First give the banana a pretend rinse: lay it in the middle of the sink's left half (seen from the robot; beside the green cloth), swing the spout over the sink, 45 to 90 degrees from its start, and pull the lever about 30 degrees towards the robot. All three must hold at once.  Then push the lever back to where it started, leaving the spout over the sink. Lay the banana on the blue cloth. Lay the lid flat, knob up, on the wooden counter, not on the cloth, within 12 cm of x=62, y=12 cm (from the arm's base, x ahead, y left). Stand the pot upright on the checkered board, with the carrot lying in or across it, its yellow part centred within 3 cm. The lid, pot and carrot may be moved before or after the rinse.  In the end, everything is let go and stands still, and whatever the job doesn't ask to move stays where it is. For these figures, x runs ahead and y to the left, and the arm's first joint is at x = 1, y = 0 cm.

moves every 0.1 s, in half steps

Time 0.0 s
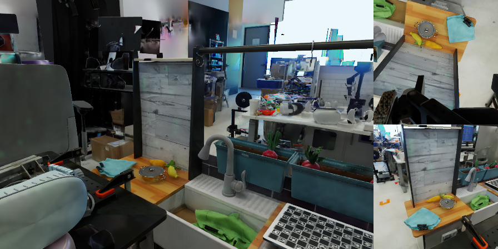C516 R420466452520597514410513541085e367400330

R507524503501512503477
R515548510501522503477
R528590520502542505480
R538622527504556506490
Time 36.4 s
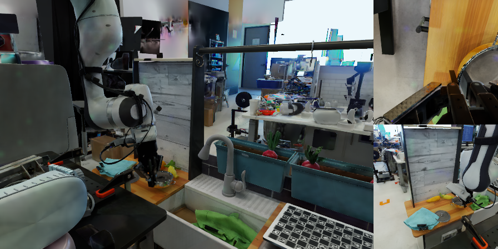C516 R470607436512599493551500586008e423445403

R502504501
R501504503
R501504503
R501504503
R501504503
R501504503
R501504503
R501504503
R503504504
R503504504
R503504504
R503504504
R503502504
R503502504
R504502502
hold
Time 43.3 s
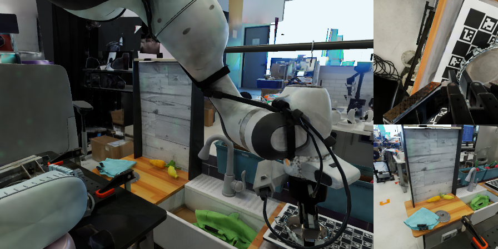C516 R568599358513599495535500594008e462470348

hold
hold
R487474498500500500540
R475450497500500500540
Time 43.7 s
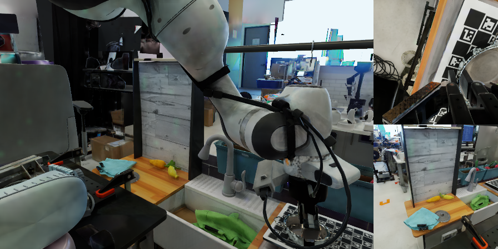C516 R568599358513599495535500594014e462469348

R454408504500500500540
R430374511499502502537
R387388541501502503528
R347416569500504504519
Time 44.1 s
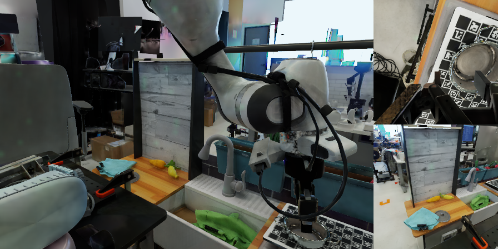C516 R563586361512599495534500594050e459456350

R315454589500506504510
R302480598500508504500
R302490594499508502500
R308488586499510502500
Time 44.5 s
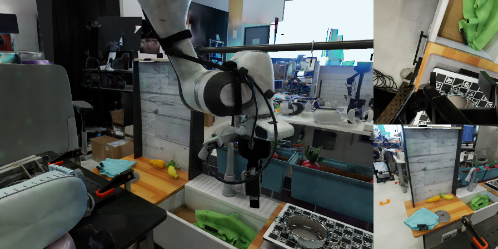C516 R539584379508600496534501594056e452441358

R319484582500510500500
R325480583500510500500
R333478589501510498500
R338480593501510498500
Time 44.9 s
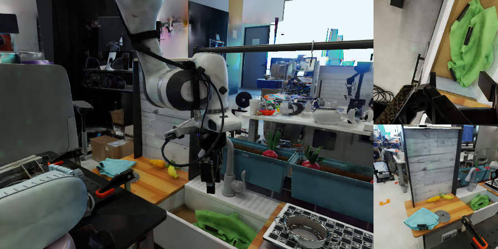C516 R516585396506600496535501594056e443433367

R342482598501510498500
R346484599503510499500
R352488600503510499500
R357490600503510499500
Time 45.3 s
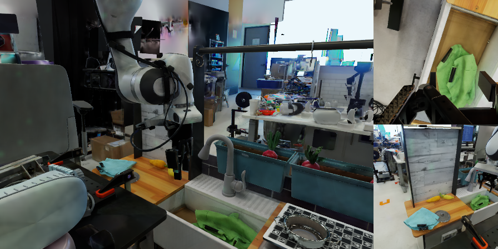C516 R494585414503600497536502593056e435429377

R363498601503510499500
R368504603503510499500
R371506607503510499500
R374508610503510499500
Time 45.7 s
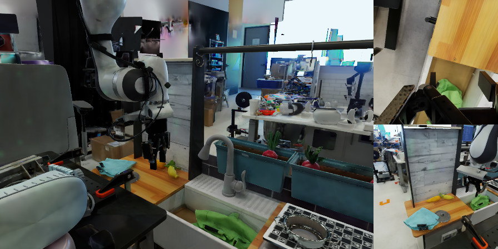C516 R473586433502600497538502593056e426429387

R374510610503510499500
R374514610503510499500
R378516610502510501500
R380516611502510501500
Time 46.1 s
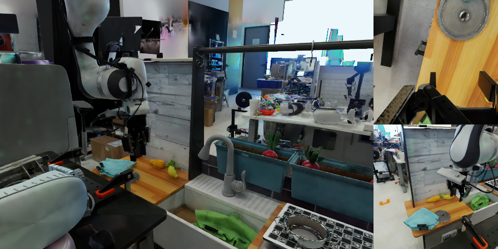C516 R453587451500600499539501592056e417430396

R399512591502510501500
R412508573500510500500
R450504540500510500500
R480502515498510499500
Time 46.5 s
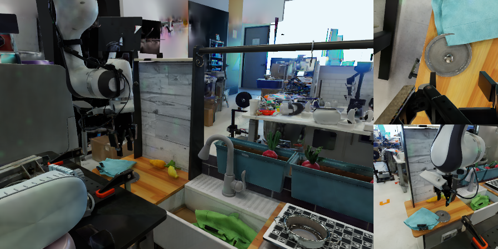C516 R439588463500600500540500592056e410432401

R501502498498508499500
R508502493498508499500
R506502492498508499500
R506502492498508499500
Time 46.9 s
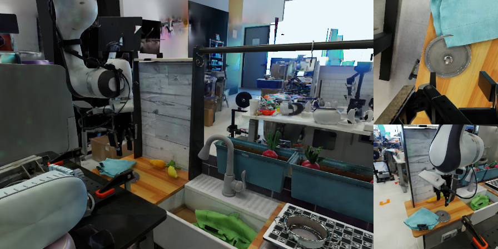C516 R439588463500600499541501591056e410432401

R503502493
R503502495
hold
hold
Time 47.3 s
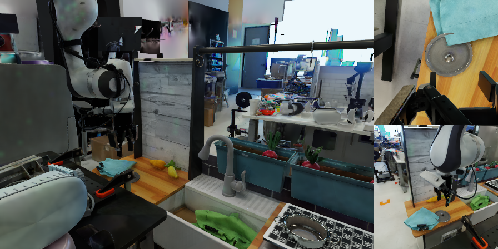C516 R440589463500600499544501590056e410432401

hold
hold
R502520505500498500494
R506542512500498500494
R506578512501498498495
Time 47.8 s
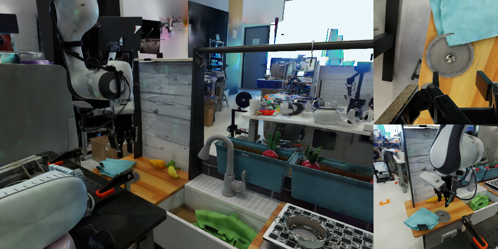C516 R440591462499600498544502590050e410434403

R507606512
R506612512
R506606512
R506584512
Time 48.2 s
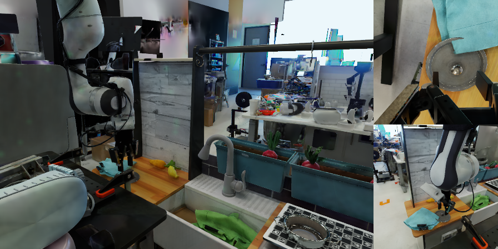C516 R439605461499600497543503590050e413444408

R506562512
R506538512505498498500
R505524509505498498500
R505512509505498498500
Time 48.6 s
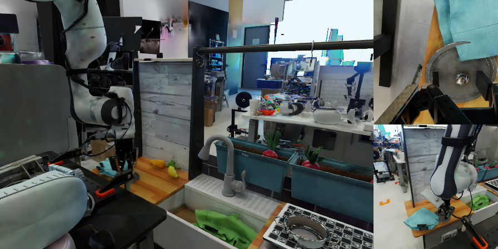C516 R439612461499600497543503590050e414450410

R504506511505498498500
R504502511
R504502511
R505502509
R505502509
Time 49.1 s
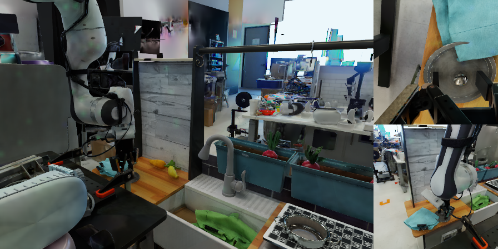C516 R440612462500600498543502590050e414450411

R504502506
R503502504
hold
hold
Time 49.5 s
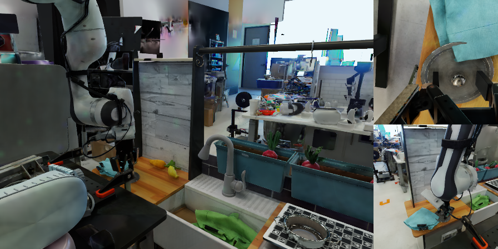C516 R440612462500600499543501590050e414451411

hold
hold
R500500500500500500460
R500500500500500500460
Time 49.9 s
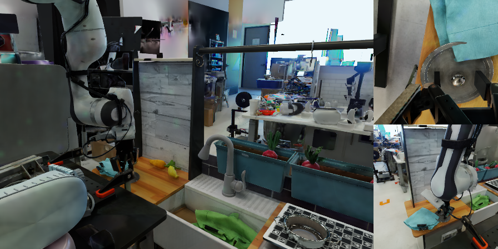C516 R440612462500600499543501590042e414451411

R500500500500500500460
R499500497500500500463
R496502494499500502473
R496502494499500502482
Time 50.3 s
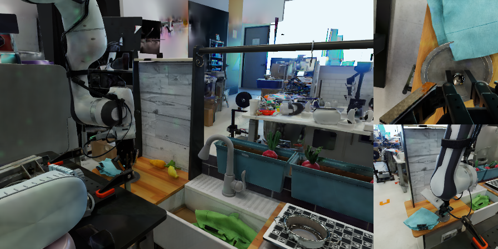C516 R440612463500600500542500591017e414451411

R496502494499500502482
R496502494499500502483
R496502494
R496502494
R496502494
R496502494
R512492484
R526480473
R551476467
R571470467
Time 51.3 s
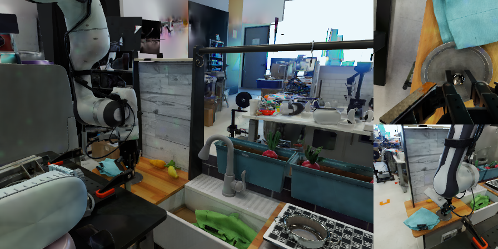C516 R445612460500600500543500591017e417451409

R564476477
R550484488
R525494499
R506502505
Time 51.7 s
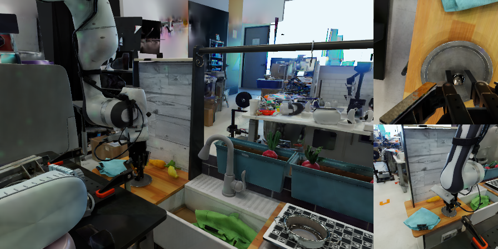C516 R454612456500600500543500590017e421451407

R497508507
R493510505
R497506507
R497504507
R497504507
R497504507
R497504507
R498504508
R498504508
